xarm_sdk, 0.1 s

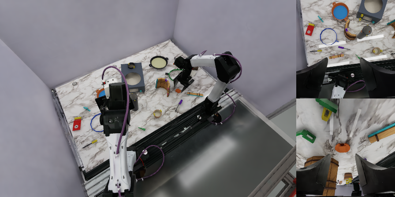R 250 -245 38, -2 0 -100, -97 -26 2, 64. L 184 252 328, 76 -9 -65, -11 -99 1, 84. Camera -183 311 940, 45 -29 -85, -54 -84 0
right.set_servo_cartesian([249.8, -244.6, 38.3, 179.1, 0.4, -75.0])
right.set_gripper_position(654)
left.set_servo_cartesian([183.6, 252.1, 327.8, 179.5, -49.5, -5.9])
left.set_gripper_position(850)

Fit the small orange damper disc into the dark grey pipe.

right.set_servo_cartesian([252.8, -245.3, 32.4, 179.8, 0.1, -74.7])
right.set_gripper_position(656)
left.set_servo_cartesian([183.6, 252.0, 327.6, 179.5, -49.4, -5.9])
